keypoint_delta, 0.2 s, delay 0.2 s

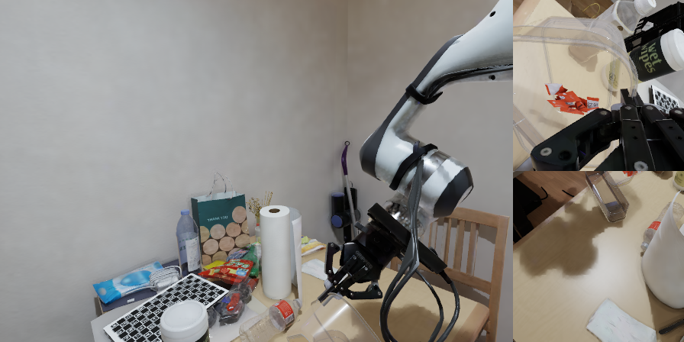R 111 311 444, -77 58 -26, -63 -65 44, 3. Camera 543, -1 15 99, 100 5 0

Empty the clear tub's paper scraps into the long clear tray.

R564544510451415506468418508
